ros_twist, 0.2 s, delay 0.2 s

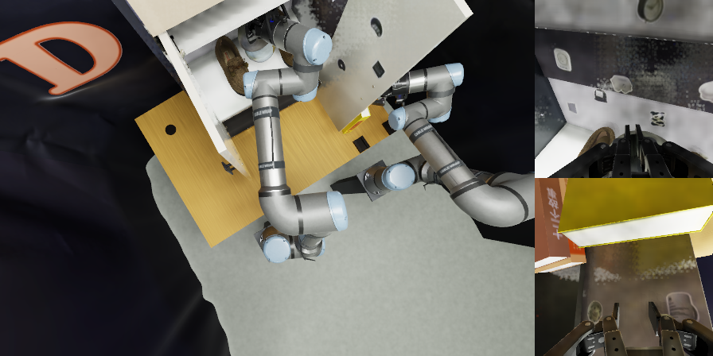R 389 -285 356, 45 78 -43, -87 50 0, 42. L 732 1 549, 85 23 -47, 29 -96 5, 10. Camera 204 233 1288, 7 -4 -100, -50 -87 0

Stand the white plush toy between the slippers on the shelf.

right_twist: {linear: {x: 0.000, y: 0.000, z: 0.000}, angular: {x: 0.00, y: 0.00, z: 0.00}}
right_gripper: {position: 0.042}
left_twist: {linear: {x: 0.001, y: 0.000, z: -0.009}, angular: {x: 0.00, y: 0.00, z: 0.00}}
left_gripper: {position: 0.000}
